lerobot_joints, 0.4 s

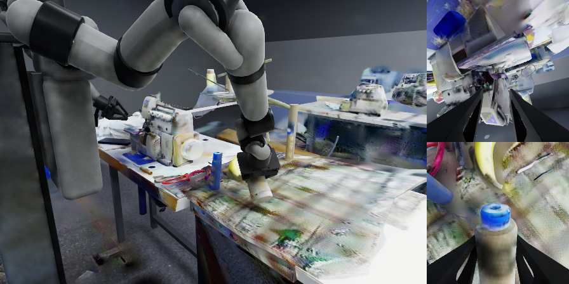R joints 25 118 8 -133 60 5 -15, 385 -268 74, 40 43 -81, 82 -56 11, 48. L joints -81 92 -123 -95 -126 31 3, 300 404 167, 79 -22 -57, 44 85 29, 39. Camera -171 -732 388, 63 73 -28, 76 -65 0
{"right_j1.pos": 25.3, "right_j2.pos": 118.5, "right_j3.pos": 8.3, "right_j4.pos": -133.1, "right_j5.pos": 60.3, "right_j6.pos": 5.5, "right_j7.pos": -15.0, "right_grip.pos": 54, "left_j1.pos": -80.5, "left_j2.pos": 91.5, "left_j3.pos": -122.9, "left_j4.pos": -94.6, "left_j5.pos": -125.5, "left_j6.pos": 31.0, "left_j7.pos": 3.4, "left_grip.pos": 43}

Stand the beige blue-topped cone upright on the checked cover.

{"right_j1.pos": 20.8, "right_j2.pos": 115.6, "right_j3.pos": -11.4, "right_j4.pos": -129.8, "right_j5.pos": 56.1, "right_j6.pos": -20.4, "right_j7.pos": -10.3, "right_grip.pos": 42, "left_j1.pos": -80.5, "left_j2.pos": 91.5, "left_j3.pos": -122.9, "left_j4.pos": -94.6, "left_j5.pos": -125.5, "left_j6.pos": 31.0, "left_j7.pos": 3.4, "left_grip.pos": 44}
